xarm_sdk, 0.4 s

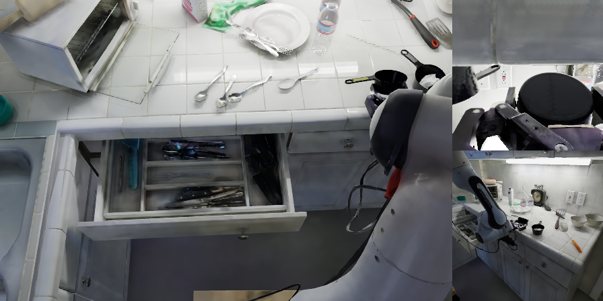R 648 -237 260, 99 6 -9, -6 100 0, 79. Camera -16 209 1165, 46 0 -89, -1 -100 -1
arm.set_servo_cartesian([648.4, -237.1, 260.5, 178.9, 84.6, -177.6])
arm.set_gripper_position(783)

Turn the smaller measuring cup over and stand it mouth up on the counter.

arm.set_servo_cartesian([651.8, -238.1, 235.2, 180.1, 85.0, -176.3])
arm.set_gripper_position(388)
